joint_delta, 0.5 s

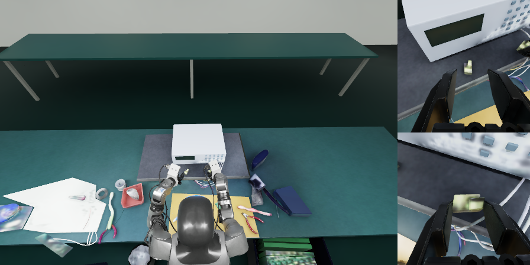R joints -53 -2 -8 15 -17 63 27, 417 -95 124, 69 26 -68, 34 -94 0, 34. L joints -47 26 1 -22 -37 83 7, 376 87 205, 78 -37 -51, -43 -90 1, 37. Camera -127 14 1111, 66 -4 -75, -4 -100 1

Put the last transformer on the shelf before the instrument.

R419515460698512391445486 L500500500500500500500501
